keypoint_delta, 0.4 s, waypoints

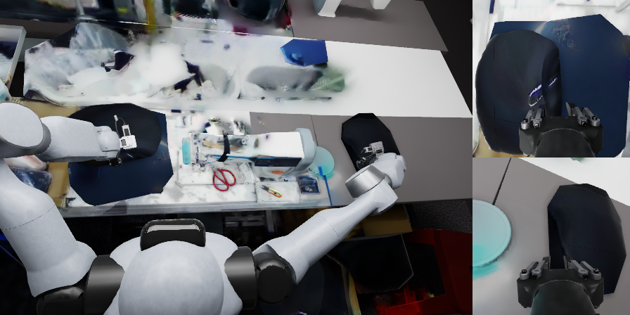R 793 1075 522, 25 86 45, 90 -38 22, 29. L -287 1064 453, -9 96 26, 30 28 -91, 42. Camera 1137, 16 90 41, 98 -18 0

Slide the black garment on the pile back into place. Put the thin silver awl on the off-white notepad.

R499489495496503499505499501 L500500500501501496499499504
